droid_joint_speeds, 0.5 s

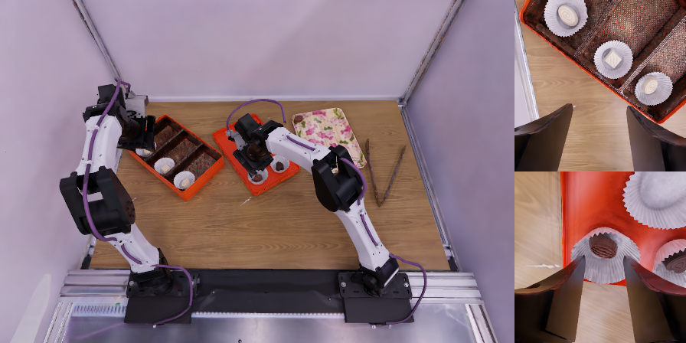R joints 42 135 115 -50 0 -1, 373 38 50, 24 23 -94, 68 -73 0, 43. L joints 13 99 89 -54 7 16, 380 391 181, 47 -2 -88, -5 -100 0, 60. Camera -192 11 952, 53 2 -85, 1 -100 -2

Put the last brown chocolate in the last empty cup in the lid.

[-0.37, -0.08, 0.00, 0.32, -0.08, -0.18, 0.42, 0.00, 0.00, 0.00, 0.00, 0.00, 0.00, 0.30]
